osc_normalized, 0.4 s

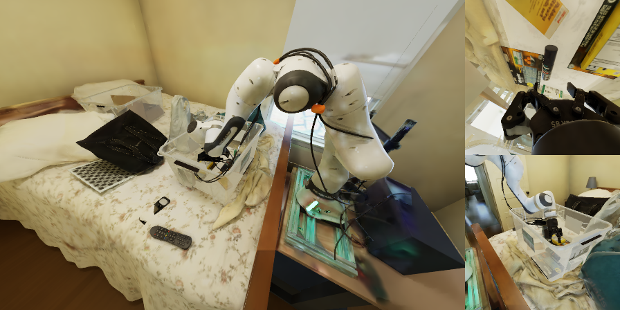R 564 -74 89, -19 -54 -82, 95 9 -29, 76. Camera 223 556 679, 31 -72 -63, -89 -44 7

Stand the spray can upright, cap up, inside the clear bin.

[-0.037, -0.058, -0.182, -0.010, 0.002, -0.049, -0.73]
